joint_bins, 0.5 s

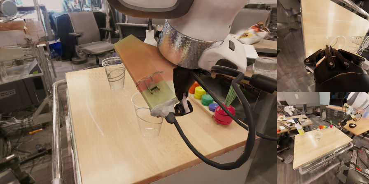R joints -8 8 -19 -134 38 133 -34, 470 -156 98, 14 37 -92, 32 86 39, 7. Camera 180 -361 334, 65 60 -47, 67 -74 -3

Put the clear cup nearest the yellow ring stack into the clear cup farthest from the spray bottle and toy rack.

125 126 132 129 144 116 121 22
